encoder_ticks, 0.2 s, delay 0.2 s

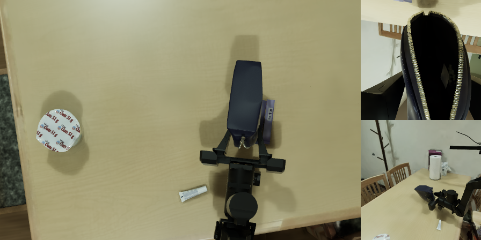R joints -15 124 40 78 0 170, 477 -129 100, 96 -26 -10, 24 96 -17, 55. Camera 434 18 1213, 8 0 -100, -13 -99 -1
1875,3464,2507,2938,2049,3987,55

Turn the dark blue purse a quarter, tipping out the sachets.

1876,3381,2534,2827,2052,3984,49
